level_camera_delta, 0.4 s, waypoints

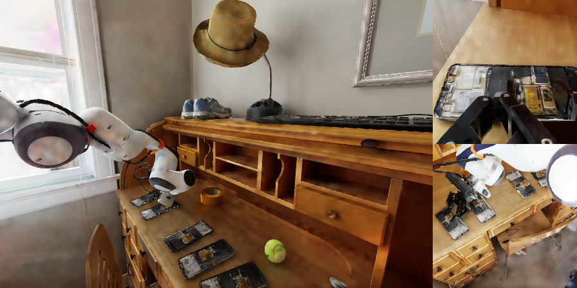R -339 445 880, -69 49 54, 62 0 79, 45. Camera 638, 0 19 98, 100 0 0

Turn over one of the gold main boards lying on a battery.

R501467501485489478459
